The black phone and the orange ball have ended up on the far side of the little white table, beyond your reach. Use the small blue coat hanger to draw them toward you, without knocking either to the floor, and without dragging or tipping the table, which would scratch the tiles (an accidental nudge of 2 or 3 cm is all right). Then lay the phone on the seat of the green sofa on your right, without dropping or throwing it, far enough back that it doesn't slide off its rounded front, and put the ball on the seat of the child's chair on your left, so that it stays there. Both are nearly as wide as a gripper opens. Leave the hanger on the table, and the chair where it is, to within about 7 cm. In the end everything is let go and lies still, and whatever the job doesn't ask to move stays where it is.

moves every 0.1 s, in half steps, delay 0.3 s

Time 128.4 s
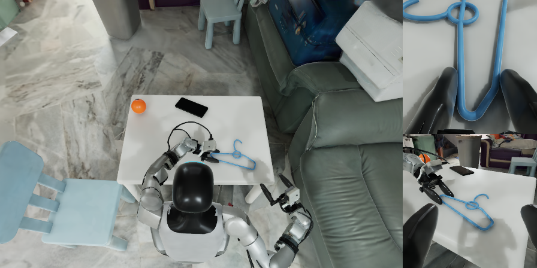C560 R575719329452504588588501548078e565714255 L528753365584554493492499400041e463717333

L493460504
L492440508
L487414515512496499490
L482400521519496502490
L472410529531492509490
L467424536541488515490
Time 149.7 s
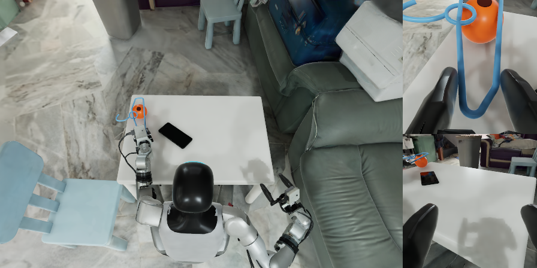C560 R575719329452504588588501548078e565714256 L436740394471539587595501531041e450735313

L511516450
L506516447
L502516448
L500516449
L496516449
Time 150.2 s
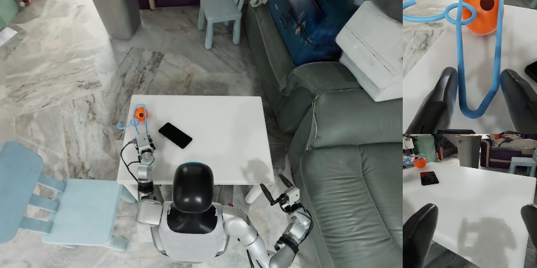C560 R575719329452504588588501548078e565714256 L439741385471538588595501531041e452739305

L497516453
L498516455
L501516459
L502516463
L501514469
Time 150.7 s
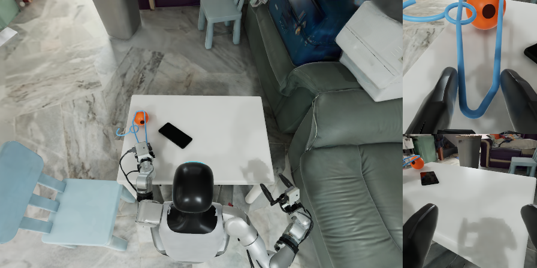C560 R575719329452504588588501548078e565714256 L439742375471538588595501530041e452741297

L502516473494498499490
L501516477494498499490
L502516481
L501516485
L499516488
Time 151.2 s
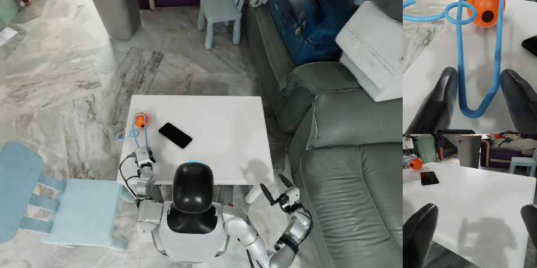C560 R575719329452504588588501548078e565714256 L440741370471538588595501530041e453741292

L498516490
L496518491
L498518490
L498516490
L498516492
L499512494
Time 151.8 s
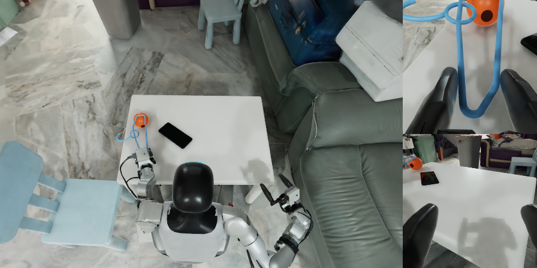C560 R575719329452504588588501548078e565714256 L441741369471538588595501531041e453742291

L499510496
L500506498
L500504498
hold
hold
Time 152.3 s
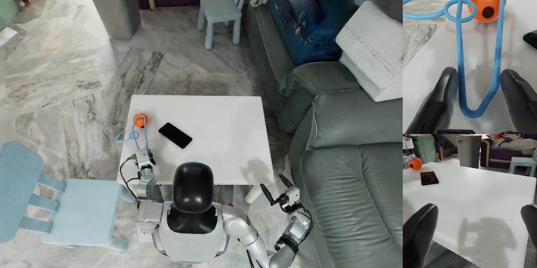C560 R575719329452504588588501548078e565714256 L441743368471539587595501531041e453742290

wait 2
L498498500
L498494500
L492486500500506500490
L488478501502510500490
L477470499502518500490
L469462499504524499490
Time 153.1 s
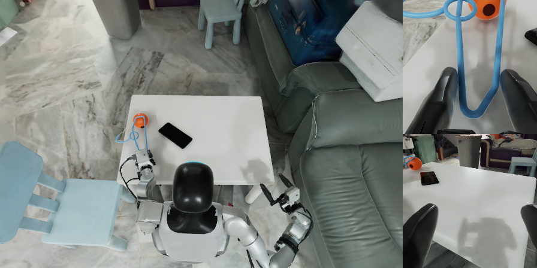C560 R575719329452504588588501548078e565714256 L440743368472541587595502530041e451741290

L468462493504528499490
L471470490501532498490
L480480484499532496490e432460465
L484478483499532496490e438456461
L495478481499534496490
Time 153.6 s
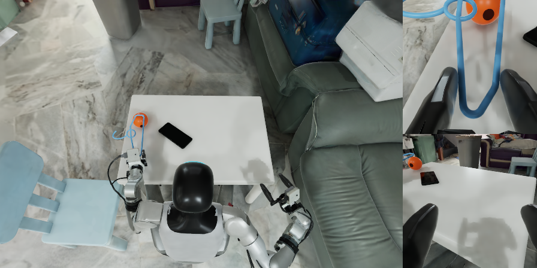C560 R575719329452504588588501548078e565714256 L434739366485542589599502515041e443738290

L499480480499536496490
L504486474498536499490
L506490472498536499490
L507502468496532501490
L505514468495530503490
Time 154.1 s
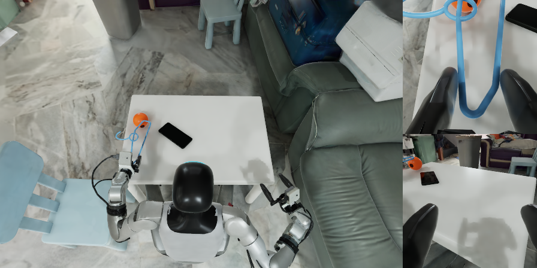C560 R575719329452504588588501548078e565714256 L433739360511549586599499488041e431729281

L502526475495522505490
L502534481495514505490
L497534488499506504490
L497530495
L494522501
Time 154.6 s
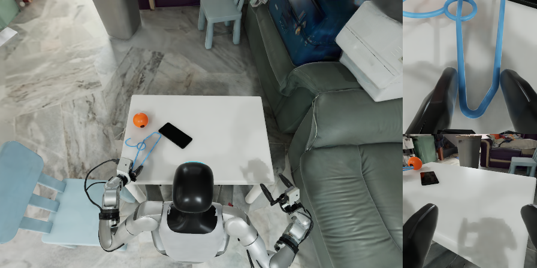C560 R575719329452504588588501548078e565714256 L436745351531556577594495466041e428722274

L493514504503500505490
L491506504
L491502504
L493498504
L492498502
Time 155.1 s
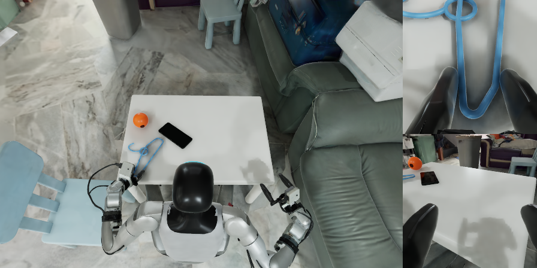C560 R575719329452504588588501548078e565714256 L437752350532558575593495464041e429723272

L492498502
L492498502
L492498502
L492498500
L492498500
L492496502
L494496501
L496496501
hold
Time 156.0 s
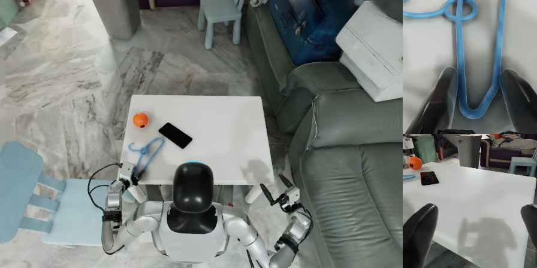C560 R575719329452504588588501548078e565714256 L437752350532557576593496463041e429723272

L500496502
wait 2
L502498501502502500516
L502498501502502500516
L500500502500500500514
hold
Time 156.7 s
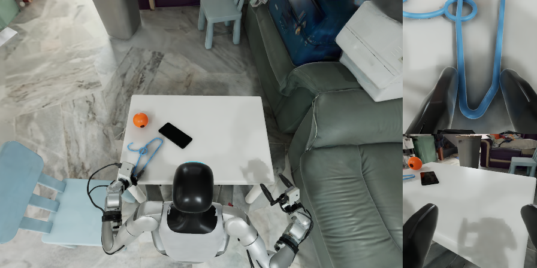C560 R575719329452504588588501548078e565714256 L436752350531557576593497464041e429723272

hold
hold
hold
L500494498
L500486498
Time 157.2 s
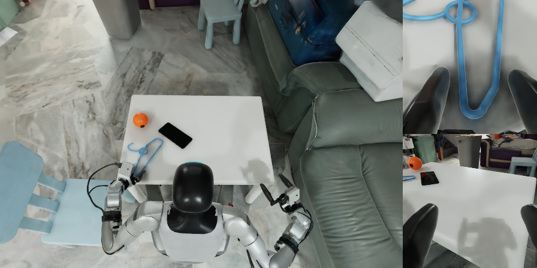C560 R575719329452504588588501548078e565714256 L436752350531557576593497464056e429723272

L497466507
L499452513
L500438533502500500522
L499430549501500498522
L498438562501496498511
L494456563499490496500
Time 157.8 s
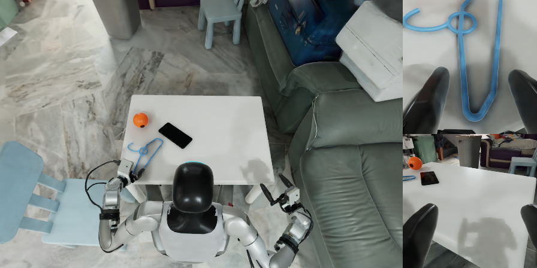C560 R575719329452504588588501548078e565714256 L435747352531558575593498463061e427722275

L495472565500484498500
L497482566498482499500
L496490569500478498500
L494496571500474500500
L495502577502468500500
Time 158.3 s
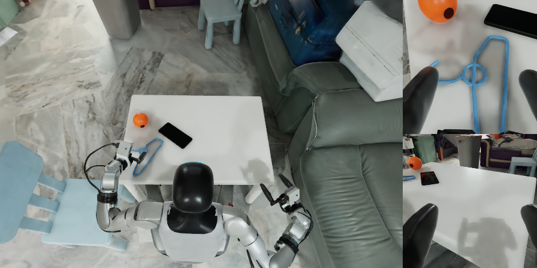C560 R575719329452504588588501548078e565714256 L435733369526554580595499469077e424720294

L494506581504464501500
L490506591505458503500
L489504595507456504500
L491500584507462504500
L492500570505468505500
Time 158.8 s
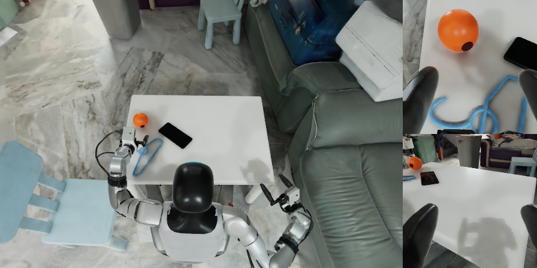C560 R575719329452504588588501548078e565714256 L435732387507551586600499493077e431722310

L495494548505480505500
L500492535505488503500
L503490520505494503500
L507488513
L508484508
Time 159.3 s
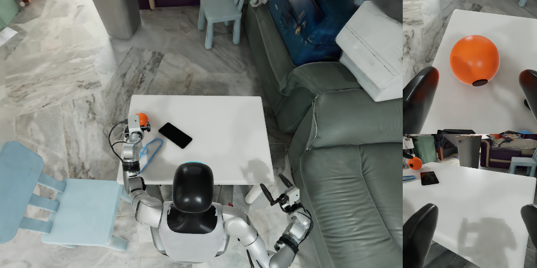C560 R575719329452504588588501548078e565714256 L433733400488549586599500514077e440723321

L510484508
L510484508
L510484508
L508488506
L505492505
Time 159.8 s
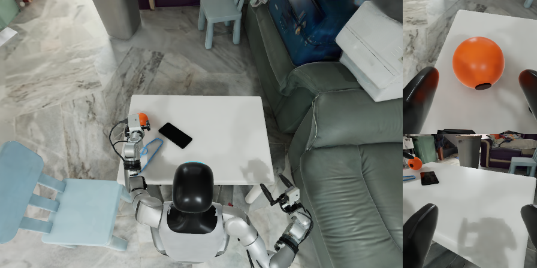C560 R575719329452504588588501548078e565714256 L433733402485548586599501517077e441722322

L505494503
L502496501
hold
hold
hold
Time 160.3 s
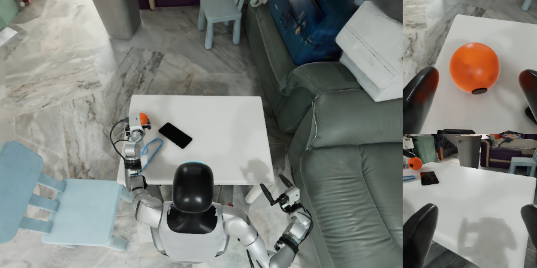C560 R575719329452504588588501548078e565714256 L434732402485547587599501516077e441722323

L501502504
L499504506
L497508513
L494514518
L491516523
L489518525
L489518525498498500500
L489520525
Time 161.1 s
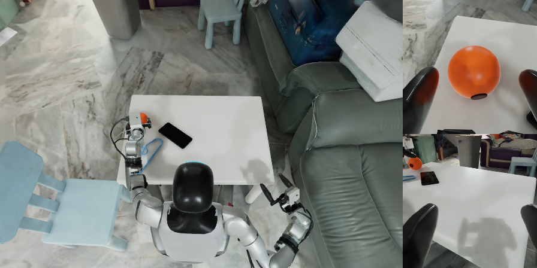C560 R575719329452504588588501548078e565714256 L434733405485547587599501516077e441721324

L489520523
L490520521
L493520516
L495518514
L496520511
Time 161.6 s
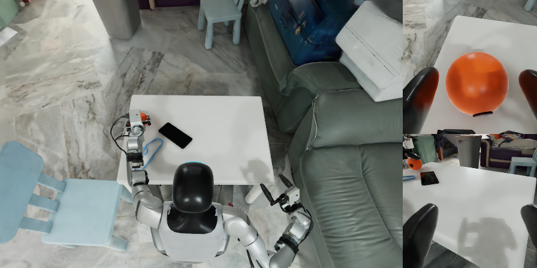C560 R575719329452504588588501548078e565714256 L432736410485547587599501517077e443718327

L498520511
L500524508
L499524506
L499522504
L501518504
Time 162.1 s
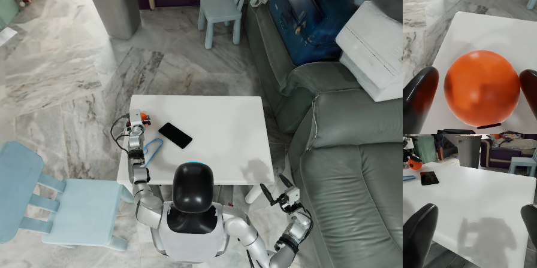C560 R575719329452504588588501548078e565714256 L431741413484548587598501517077e445716329

L501512504
L503508503
L502504501
hold
hold
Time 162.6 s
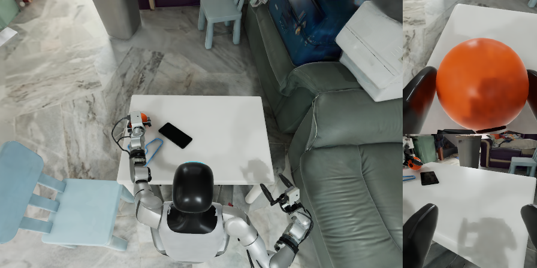C560 R575719329452504588588501548078e565714256 L430745414484548586598501518077e446716330

hold
L502500501500500500460
L502500501500500500460
L500500500500500500460
L500500500500500500460
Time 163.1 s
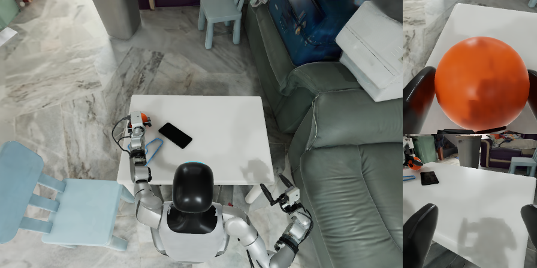C560 R575719329452504588588501548078e565714256 L431745414484548587598501517076e446716330

L500500500500500500460
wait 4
L500492500
L498486500
L491470496500498500490
L481456490500496500490
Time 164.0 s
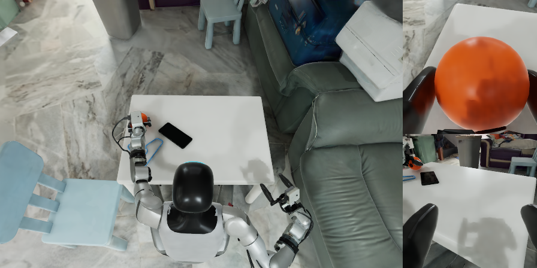C560 R575719329452504588588501548078e565714256 L431745414484547587598501517075e446716330

L458444477502490500490
L438444463500484498490
L415454444500478498490
L402462433501474496490
L393478420501472498490
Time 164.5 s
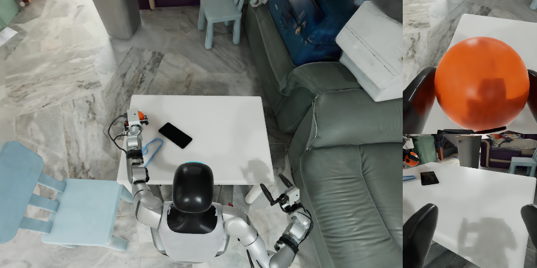C560 R575719329452504588588501548078e565714256 L426738411481548586598503520075e443716328

L392484416503470497490
L394492408503470497490
L397492403505468497490
L401492394506468499490
L404492389506466499490
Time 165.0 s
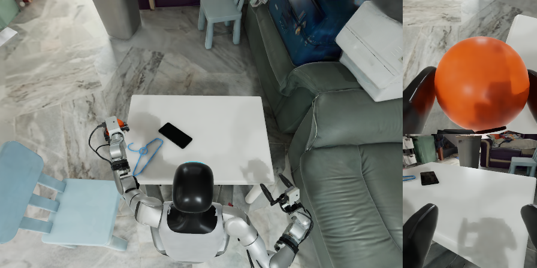C560 R575719329452504588588501548078e565714256 L404734395464549580592503539075e433719318

L409492384504466501490
L414492378504464501490
R495502514498498499500 L425496372504464499490
R492504527495496497500 L430498368504464499490
R478512556490492492500 L439498362504464501490
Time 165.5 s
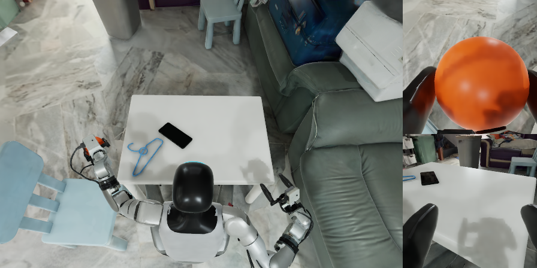C560 R575719329452504588588501548078e565714257 L382736368444549567578503562075e429724303

R469518577488490491500 L444498359502464501490
R451524600483488488500 L455510363502464501490
R442530610481488488500 L463522367503464503490
R432530604480488486500 L475548376501466504490
R431532592481490488500 L479558386501466506490
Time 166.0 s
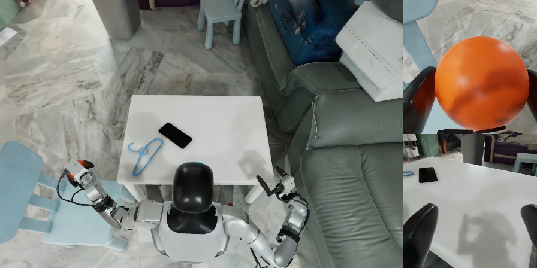C560 R571720340448510585585499552078e570713263 L372738343431549553561501579075e430729290

R431532576481490490500 L483568410499472506490
R433530565481490490500 L485570427499478506490
R437528554484492492500 L487576445496484507490
R439526547486494491500 L489580455495488505490
R438522541486494493500 L488576468495492505490
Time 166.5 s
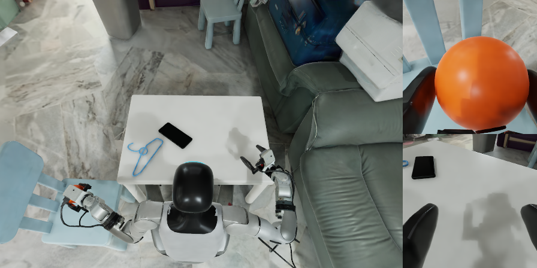C560 R556724362442524578580497560078e577712281 L369753321421549537542498591075e440735280

R437520539488492493500 L490574476495496505490
R434520536488492493500 L491564479495498505490
R433522536488494491500 L493558477495498503490
R426522536487494489500 L493544477495498503490
R420522535487494489500 L493534479495498503490
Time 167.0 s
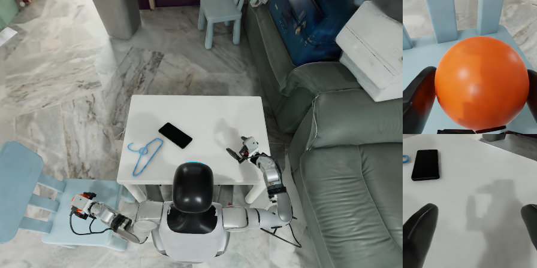C560 R542727373438533572576499565078e576712295 L369770316418548532536498593075e445738280

R407522534487492487500 L491520479495498503490
R399522534488492484500 L491514479495498503490
R390526530488490484500 L491508479495500503490
R387530526488490484500 L492504481495500503490
R396534520492490485500 L492500483
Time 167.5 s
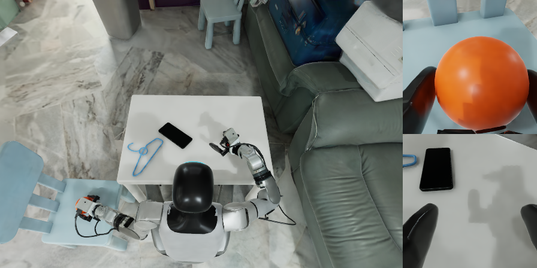C560 R522730381436542564571502571078e569715311 L369780316418548532536499593075e445739283

R407536516497490486500 L492498483
R426534509502490491500 L492496481
R438528506505490495500 L492496481
R456514506507492496500 L492496481
R466504506507492496500 L492496481
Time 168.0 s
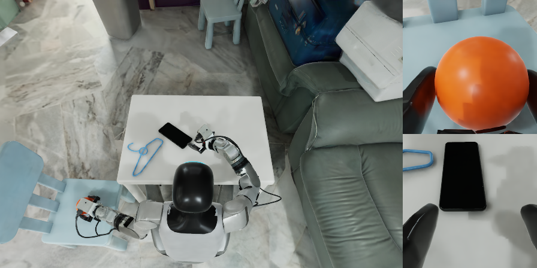C560 R497739384433552553564504576078e554718325 L369781316418548532536499593075e445739284

R479492507510494498500 L495498487
R485484508510496498500 L496500491
R489480507508496498500 L497500495
R489482505506496499500 L499500496
R489480505506498499500
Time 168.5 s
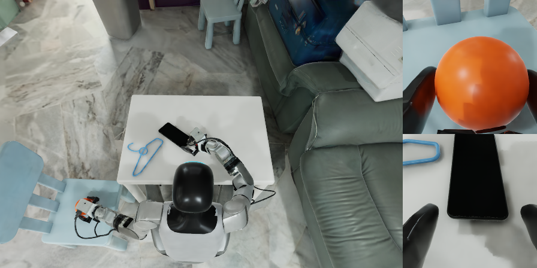C560 R491745384432554551562503579078e548720326 L368780315418548531536500593075e444738284

R489480505508498498500
R493486504506498499500
R495488503
R496494501
hold
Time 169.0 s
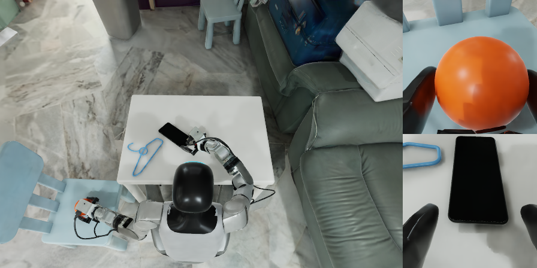C560 R490744384432553551561502579078e548720327 L368780314418548531536501593075e444738283

hold
hold
R498502500 L500502500500500500514
R497504503
R492510508
R490516511500500500500
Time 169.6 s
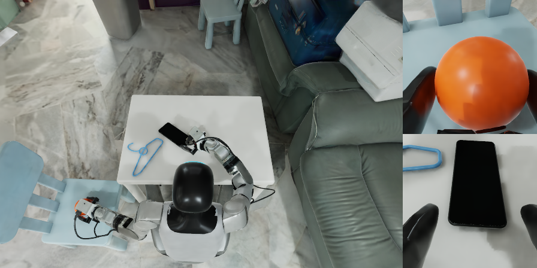C560 R489743384432553551561500580078e548719327 L368780314418548531536501593075e444738283

R487520513 L502498500
R485524516500498502500 L502494500
R487524515 L506488499
R493524514 L509486496
R496522509 L513480495
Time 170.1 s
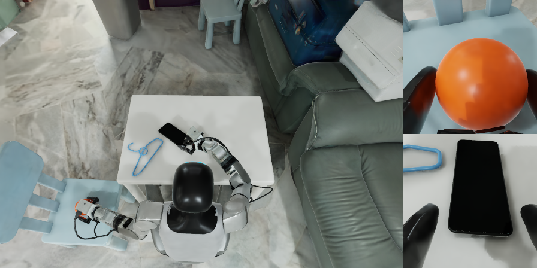C560 R486745386431552551560501580078e545720327 L368780314418547531536501593078e445738283

R497520505 L516474496
R500518502 L522464497
R502520501 L524458496
R502520500 L526450496
R502518500 L528446496
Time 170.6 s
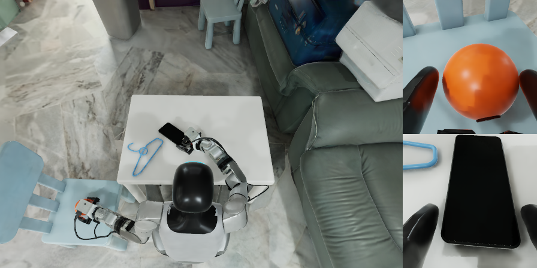C560 R484750388431551551559501580078e542721328 L370776313418547531536502593078e448739280

R501514498 L527448494
R501512498 L527450492
R500508498 L519462493
R500506498 L515474494
R501506498 L507488494
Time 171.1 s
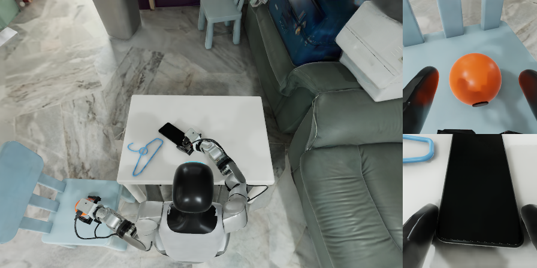C560 R485752388431551551560501580078e541722327 L376765311418547531537502593078e452739274

R501506498 L505496495
R502504500 L501500496
L501500496
L501502494
L501502494
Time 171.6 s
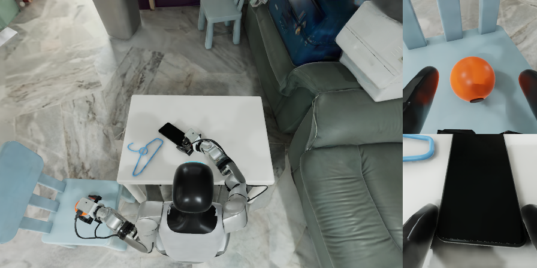C560 R485753388431551551559501580078e541722327 L378761311418547532537501593078e453738272

hold
hold
hold
hold
R502502500500500498460
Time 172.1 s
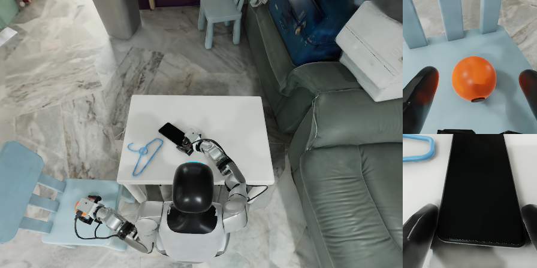C560 R485753388430551551559501580078e541722327 L378761310418547532536501593078e453738272

R500502500500500498460
R500502498500500500460
R500502498500500500460
R500502498500500500460
hold
hold
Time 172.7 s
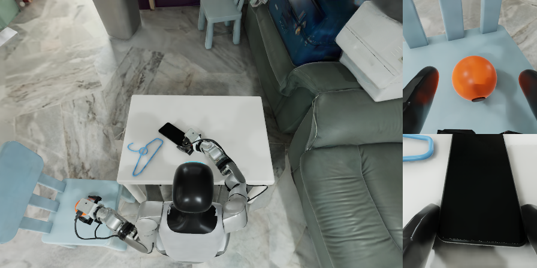C560 R485753388431551551559500580075e541722327 L378761310418547531536501593078e453738272

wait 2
R500498498
R500492498
R504480499
R506468499
R508458500501500506490
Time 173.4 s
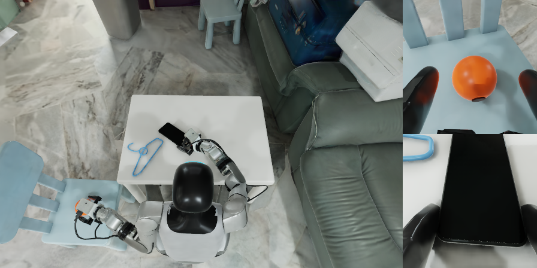C560 R485753388431551551560500580075e541722327 L378761310418547531536501593078e453738272

R507448503504500507490
R501446506509500510490
R495446505509498510490
R494456508509498510490
R494464508506500509490
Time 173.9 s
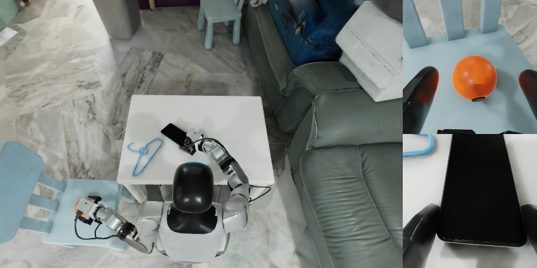C560 R488751386433554550560501580075e544721327 L378761310418547531536501593078e453738272

R490466511508500508490
R490468509508498508490
R492470510508498508490
R492470510508500508490
R494474510506500507490
